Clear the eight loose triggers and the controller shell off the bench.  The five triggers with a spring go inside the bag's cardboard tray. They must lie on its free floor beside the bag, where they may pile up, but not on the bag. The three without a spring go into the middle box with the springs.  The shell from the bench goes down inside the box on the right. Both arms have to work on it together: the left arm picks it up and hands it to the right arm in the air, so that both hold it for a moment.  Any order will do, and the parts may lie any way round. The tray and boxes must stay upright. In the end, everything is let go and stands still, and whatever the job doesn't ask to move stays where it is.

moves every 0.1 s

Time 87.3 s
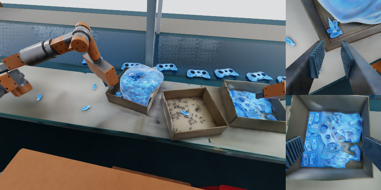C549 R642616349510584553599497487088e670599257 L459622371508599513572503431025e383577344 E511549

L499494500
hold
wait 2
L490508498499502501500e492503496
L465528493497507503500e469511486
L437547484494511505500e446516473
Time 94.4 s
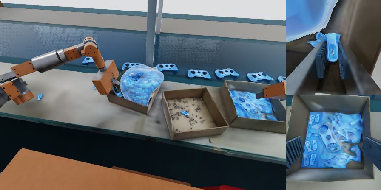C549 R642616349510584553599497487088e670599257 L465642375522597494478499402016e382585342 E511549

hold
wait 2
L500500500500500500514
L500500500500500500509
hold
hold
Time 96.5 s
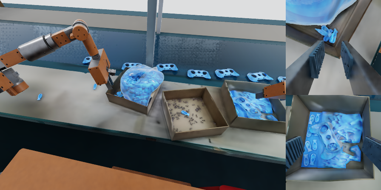C549 R642616349510584553599497487088e670599257 L460626375521598495508493401025e379575343 E511549

L499498500
hold
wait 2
L494502503499496501500e497500499
L477509509497487502500e485501494
L454517515495476502500e470502487
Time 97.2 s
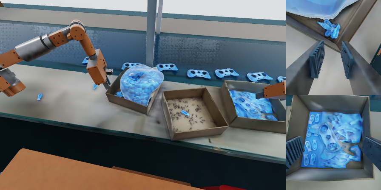C549 R642616349510584553599497487088e670599257 L454628377520598495521491403025e374575341 E511549

L430524519493466504500e456501479
L411528520493458505500e449498472
L396527517493452506500e444495465
L384524510493450508500e445490461
L380519503495450509500e448485458
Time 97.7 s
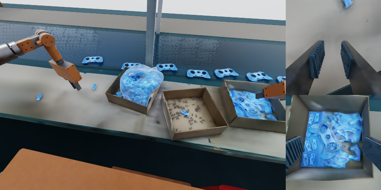C549 R642616349510584553599497487088e670599257 L403641385513599497587487453025e349573325 E511549

L382513497497452509500e453481458
L390506491498456509500e461478460
L406500488499463508500e470479466
L429496488500473506500e479483474
L458497492500485504500e488489484
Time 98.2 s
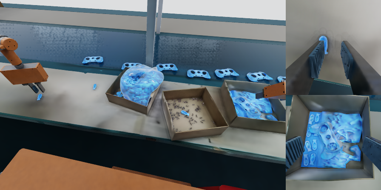C549 R642616349510584553599497487088e670599257 L355642381500600500598500518025e332563308 E511549

L483499496500494502500e496496494
L498499499
L500500500
L500500500
hold
L500511501500502500500e501504501
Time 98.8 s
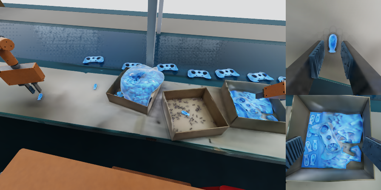C549 R642616349510584553599497487088e670599257 L353642380499600500598501521025e331563306 E511549

L499530502500506500500e502510502
L499534500500507500500e502511502
L499519498499503500500e501506501
L500504499
hold
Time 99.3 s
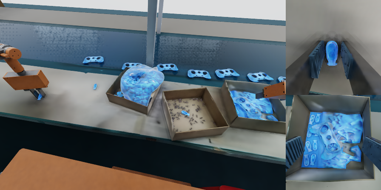C549 R642616349510584553599497487088e670599257 L353652380499600500599501514025e332566307 E511549

hold
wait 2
L500500500500500500495
L500501499500500500495
L500500500500500500490
L500500500500500500490
